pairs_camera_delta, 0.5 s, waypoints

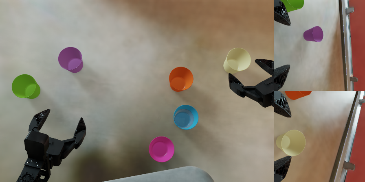R 328 -78 966, -36 -57 74, 89 -45 9, 92. L -207 63 904, 20 -68 70, 97 25 -3, 92. Camera 1046, 0 -19 -98

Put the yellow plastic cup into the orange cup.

R: position x=+18 y=-4 z=+1 rotation rx=+0.0 ry=+0.1 rz=+0.4 grip=+1
